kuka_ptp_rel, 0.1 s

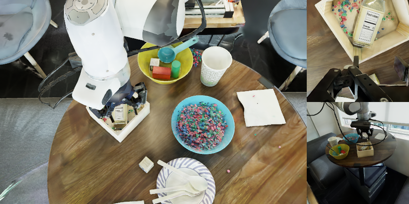R joints -16 24 0 -97 6 127 -40, 662 -177 109, 10 6 -99, -32 95 3, 60. Camera 938 -98 728, -45 0 -89, 0 100 0

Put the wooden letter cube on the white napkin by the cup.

PTP_REL {A1 -0.80, A2 1.68, A3 1.38, A4 1.75, A5 1.35, A6 0.59, A7 -3.60}
GRIP(60.3)
